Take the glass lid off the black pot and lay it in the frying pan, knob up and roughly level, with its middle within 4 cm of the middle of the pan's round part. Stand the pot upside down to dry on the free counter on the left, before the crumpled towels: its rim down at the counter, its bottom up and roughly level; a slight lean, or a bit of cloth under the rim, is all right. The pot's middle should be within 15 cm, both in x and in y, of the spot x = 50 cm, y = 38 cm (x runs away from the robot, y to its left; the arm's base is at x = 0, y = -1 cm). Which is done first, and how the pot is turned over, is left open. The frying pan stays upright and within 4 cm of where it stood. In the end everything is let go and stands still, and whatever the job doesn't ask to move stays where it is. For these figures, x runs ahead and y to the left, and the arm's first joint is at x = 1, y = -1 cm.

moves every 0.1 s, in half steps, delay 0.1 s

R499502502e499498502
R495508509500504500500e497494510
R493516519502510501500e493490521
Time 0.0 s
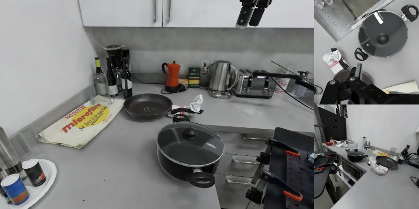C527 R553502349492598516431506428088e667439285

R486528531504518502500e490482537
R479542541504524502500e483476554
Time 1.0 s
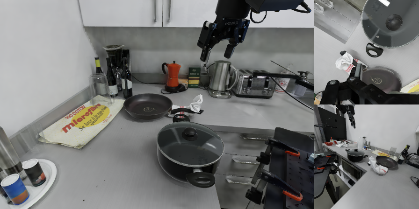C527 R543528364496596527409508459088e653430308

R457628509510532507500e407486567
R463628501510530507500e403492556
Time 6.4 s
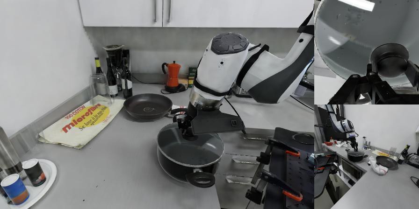C527 R533587364495593537401499488047e602437320

hold
R504492500
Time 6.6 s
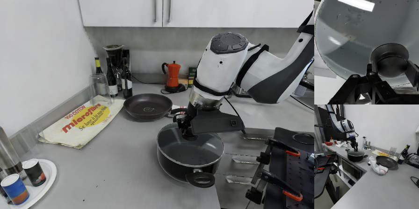C527 R533587364495593537401499488047e602437320

R504482500
R504456500
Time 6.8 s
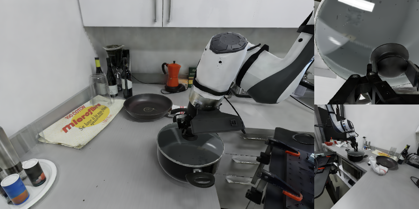C527 R533587364495593537401500488047e602437320

R504430500
R493398519
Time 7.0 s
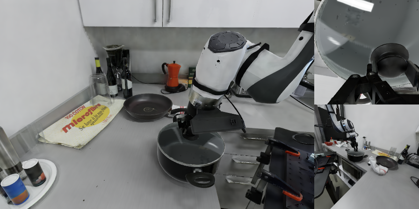C527 R534586365497593537401502488047e603436320

R480374535499498506490
R459394578500494509490
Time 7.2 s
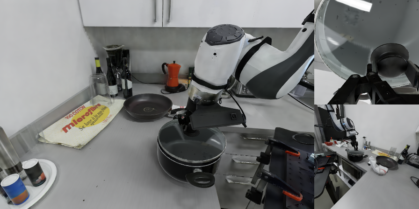C527 R534579366499593537401504488047e609434321

R444424617500490509490
R431460647501482507490
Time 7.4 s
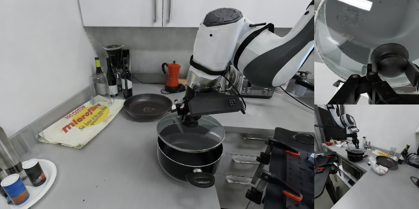C527 R532573372497593536401502487047e612433322

R420486663502476505490
R407502670503470506490
